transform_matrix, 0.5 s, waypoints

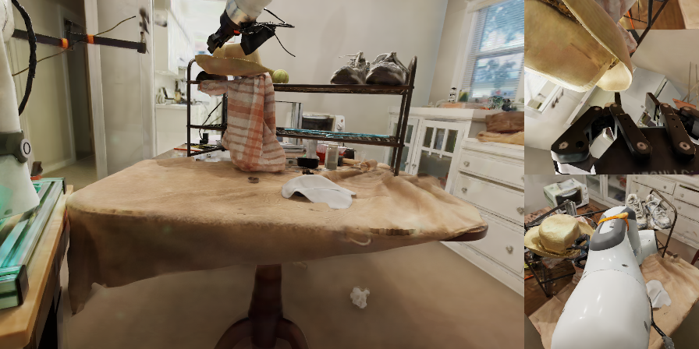R 518 306 417, -8 91 -40, -78 -31 -55, 37. Camera 189 -663 238, 47 85 -23, 88 -47 6
matrix: 0.624 -0.777 -0.083 0.518 -0.269 -0.313 0.911 0.306 -0.734 -0.546 -0.404 0.417; gripper: 0.037

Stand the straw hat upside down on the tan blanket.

matrix: 0.620 -0.782 -0.059 0.526 -0.290 -0.299 0.909 0.347 -0.729 -0.547 -0.412 0.380
